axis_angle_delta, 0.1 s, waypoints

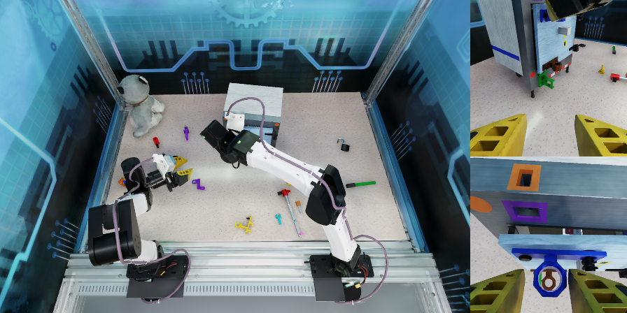R 391 40 208, 76 -8 -64, -9 -100 2, 32. L 308 212 149, 51 -85 -14, -85 -52 1, 38. Camera -151 34 984, 51 1 -86, 0 -100 -1

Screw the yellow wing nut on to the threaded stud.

right position: -2.2 -0.1 2.0; rotation: -0.50 -0.04 -0.86 0.7; gripper: 3.2
left position: 0.0 0.0 0.0; rotation: 0.64 -0.15 0.75 0.6; gripper: 3.8
